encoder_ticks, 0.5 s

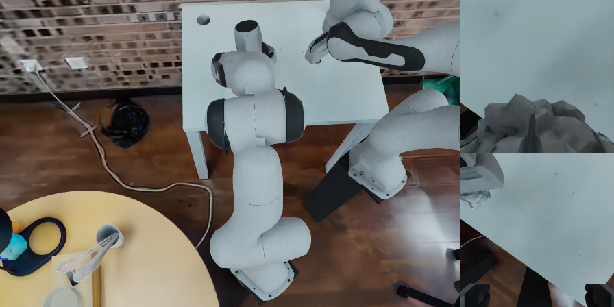R joints -1 -38 0 -158 0 119 44, 326 -281 307, -3 0 -100, 1 -100 0, 78. L joints -30 31 -9 -109 -7 131 5, 460 -108 112, -22 -4 -97, 13 -99 1, 59. Camera -44 406 1293, 28 -22 -94, -61 -79 0
2040,1621,2043,246,2044,3404,2547,78,1712,2405,1950,806,1973,3540,2104,59

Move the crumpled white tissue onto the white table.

2040,1621,2043,246,2044,3404,2547,78,1649,2634,1950,1111,2023,3457,2094,57
